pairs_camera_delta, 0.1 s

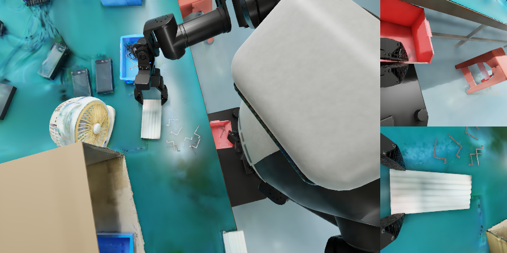R -159 -94 902, -4 66 75, -100 -3 -3, 73. L 183 26 969, -35 -52 78, 92 -2 40, 3. Camera 872, 0 -20 -98

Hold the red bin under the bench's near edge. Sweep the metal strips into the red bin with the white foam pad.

R: position x=+0 y=+0 z=+0 rotation rx=+0.1 ry=-0.1 rz=+0.0 grip=-24 | L: position x=+0 y=-3 z=-1 rotation rx=+0.1 ry=-0.2 rz=+0.2 grip=-3
